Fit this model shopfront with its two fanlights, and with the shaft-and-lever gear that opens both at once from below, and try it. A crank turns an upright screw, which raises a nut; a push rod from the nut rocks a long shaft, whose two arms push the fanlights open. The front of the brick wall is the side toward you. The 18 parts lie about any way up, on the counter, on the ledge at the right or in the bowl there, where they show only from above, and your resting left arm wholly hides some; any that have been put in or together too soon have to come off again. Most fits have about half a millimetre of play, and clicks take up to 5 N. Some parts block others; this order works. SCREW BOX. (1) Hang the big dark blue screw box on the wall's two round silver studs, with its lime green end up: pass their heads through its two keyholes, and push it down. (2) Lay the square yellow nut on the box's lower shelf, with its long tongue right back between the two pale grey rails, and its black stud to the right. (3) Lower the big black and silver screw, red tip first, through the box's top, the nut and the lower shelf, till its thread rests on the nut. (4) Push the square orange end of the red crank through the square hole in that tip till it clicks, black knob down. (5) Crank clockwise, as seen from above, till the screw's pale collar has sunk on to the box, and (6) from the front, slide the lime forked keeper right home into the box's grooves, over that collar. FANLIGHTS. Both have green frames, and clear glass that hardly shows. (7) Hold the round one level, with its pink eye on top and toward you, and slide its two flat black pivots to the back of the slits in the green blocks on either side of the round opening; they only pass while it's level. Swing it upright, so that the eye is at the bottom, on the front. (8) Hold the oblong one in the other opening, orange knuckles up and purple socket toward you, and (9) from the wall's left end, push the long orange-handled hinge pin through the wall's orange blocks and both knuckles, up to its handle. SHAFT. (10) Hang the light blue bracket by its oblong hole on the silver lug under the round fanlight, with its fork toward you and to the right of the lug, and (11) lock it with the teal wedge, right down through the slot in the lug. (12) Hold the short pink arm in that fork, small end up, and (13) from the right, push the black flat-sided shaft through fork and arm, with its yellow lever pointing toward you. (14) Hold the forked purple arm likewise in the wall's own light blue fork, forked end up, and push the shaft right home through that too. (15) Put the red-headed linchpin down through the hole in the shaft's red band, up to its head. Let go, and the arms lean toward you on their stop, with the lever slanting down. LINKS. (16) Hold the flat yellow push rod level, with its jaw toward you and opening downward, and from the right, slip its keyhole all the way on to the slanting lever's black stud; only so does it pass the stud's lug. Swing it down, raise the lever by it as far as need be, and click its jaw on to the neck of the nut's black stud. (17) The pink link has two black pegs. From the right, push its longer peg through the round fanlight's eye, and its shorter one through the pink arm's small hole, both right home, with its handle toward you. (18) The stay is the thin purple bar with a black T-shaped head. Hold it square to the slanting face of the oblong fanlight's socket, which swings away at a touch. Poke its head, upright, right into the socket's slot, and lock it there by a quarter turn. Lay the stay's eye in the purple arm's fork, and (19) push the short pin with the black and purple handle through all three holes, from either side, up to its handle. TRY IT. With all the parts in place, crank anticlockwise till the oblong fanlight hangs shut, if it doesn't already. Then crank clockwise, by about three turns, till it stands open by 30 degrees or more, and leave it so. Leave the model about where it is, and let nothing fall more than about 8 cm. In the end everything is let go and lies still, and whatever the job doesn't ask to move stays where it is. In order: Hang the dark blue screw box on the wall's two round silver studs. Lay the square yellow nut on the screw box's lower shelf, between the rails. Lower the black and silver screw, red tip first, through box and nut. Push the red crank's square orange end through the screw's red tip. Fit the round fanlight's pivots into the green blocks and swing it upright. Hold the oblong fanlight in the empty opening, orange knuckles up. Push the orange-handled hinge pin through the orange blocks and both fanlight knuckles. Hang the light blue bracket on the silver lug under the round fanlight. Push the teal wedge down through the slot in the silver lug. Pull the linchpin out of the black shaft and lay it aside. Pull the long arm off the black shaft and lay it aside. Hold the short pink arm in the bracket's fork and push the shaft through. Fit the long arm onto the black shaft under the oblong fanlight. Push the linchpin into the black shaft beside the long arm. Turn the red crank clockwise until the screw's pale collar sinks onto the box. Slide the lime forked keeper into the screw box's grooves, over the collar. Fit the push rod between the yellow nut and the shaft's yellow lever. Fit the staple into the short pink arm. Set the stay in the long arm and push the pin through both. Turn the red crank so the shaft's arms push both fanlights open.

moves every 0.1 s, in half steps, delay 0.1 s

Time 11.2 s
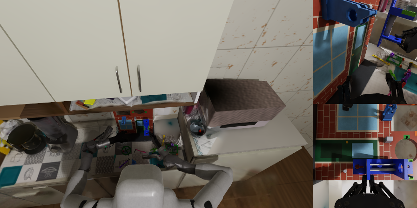C551 R492762396446500584500400500006e596730310 L453775398587517546549473417073e390754288

R510510501e499564438
R512510503
R512508503
R508502503
R506502502
